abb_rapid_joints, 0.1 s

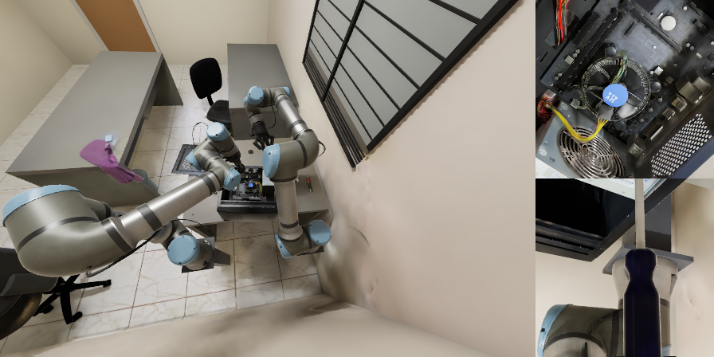R joints 101 -51 52 -32 -96 -8, 457 -121 362, -81 -27 -52, 35 -94 -6, 20. L joints 41 -100 117 -120 -93 -171, 394 48 335, 11 -18 -98, 85 53 0, 12. Camera -110 5 1075, 48 -12 -87, -13 -99 6
T_ROB_R: MoveAbsJ [100.6,-50.7,52.1,-31.6,-96.3,-7.8], vmax, fine, tool0;
T_ROB_R: g_MoveTo 19.6;
T_ROB_L: MoveAbsJ [41.5,-100.4,116.6,-119.7,-93.0,-170.9], vmax, fine, tool0;
T_ROB_L: g_MoveTo 12.1;

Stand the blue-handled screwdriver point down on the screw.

T_ROB_R: MoveAbsJ [102.1,-45.7,45.1,-25.5,-96.0,-6.3], vmax, fine, tool0;
T_ROB_R: g_MoveTo 0.0;
